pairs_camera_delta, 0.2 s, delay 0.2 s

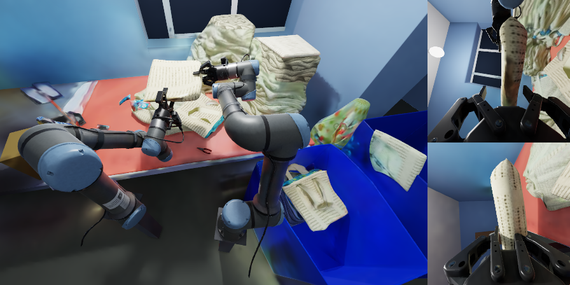R -93 -351 898, -98 6 20, 19 61 77, 30. L -220 -238 846, 14 -88 46, 13 48 87, 87. Camera 980, 0 -63 -78

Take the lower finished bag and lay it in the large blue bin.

R: position x=+35 y=-17 z=-35 grip=-30 | L: position x=-6 y=+9 z=-55 rotation rx=-0.1 ry=-0.1 rz=+0.1 grip=+1
